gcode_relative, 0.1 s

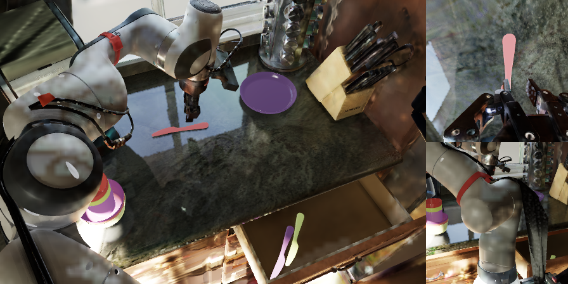R 622 -157 277, 5 15 -99, -99 16 -2, 30. Camera -6 -8 1007, 56 -20 -80, -33 -94 0

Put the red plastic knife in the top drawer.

G91 G1 X-0.1 Y-0.6 Z-0.3 A0.0 B0.0 C0.0 S29.7
